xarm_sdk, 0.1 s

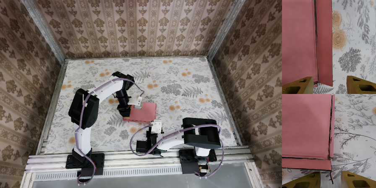R 172 -86 32, 85 -11 -51, -10 -99 5, 19. L 229 71 94, -43 -20 -88, -90 14 41, 30. Camera -146 25 935, 52 -3 -86, -5 -100 1
right.set_servo_cartesian([172.2, -85.7, 31.8, 174.7, -59.0, -0.9])
right.set_gripper_position(174)
left.set_servo_cartesian([229.1, 71.2, 93.9, 155.1, -13.9, -92.5])
left.set_gripper_position(275)

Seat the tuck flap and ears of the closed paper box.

right.set_servo_cartesian([161.8, -84.4, 35.3, 176.9, -59.2, -4.0])
right.set_gripper_position(183)
left.set_gripper_position(279)
